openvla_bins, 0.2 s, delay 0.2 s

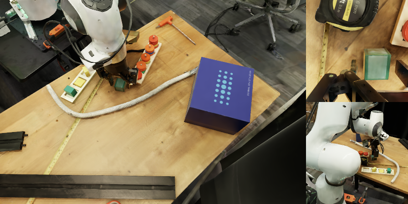R -118 -65 730, -1 45 89, 98 17 -8, 55. Camera 644, 0 -45 -89

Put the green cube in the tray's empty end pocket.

128 128 128 128 128 128 1
